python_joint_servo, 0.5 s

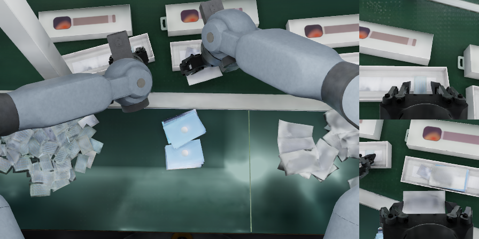R joints -129 -74 72 82 160 -38 26, 541 -52 88, 9 13 -99, 30 -95 -10, 82. L joints 149 61 -89 -91 -147 -9 -54, 603 134 31, 52 9 -85, 27 -96 6, 42. Camera 148 -2 1265, 22 0 -97, 2 -100 0
right.servo_j([-2.255, -1.293, 1.265, 1.431, 2.792, -0.665, 0.461])
right.gripper.move(0.082)
left.servo_j([2.597, 1.059, -1.546, -1.585, -2.569, -0.158, -0.944])
left.gripper.move(0.042)

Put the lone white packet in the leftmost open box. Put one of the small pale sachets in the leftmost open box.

right.servo_j([-2.293, -1.311, 1.317, 1.400, 2.806, -0.653, 0.507])
right.gripper.move(0.076)
left.servo_j([2.498, 0.964, -1.559, -1.839, -2.577, -0.236, -1.067])
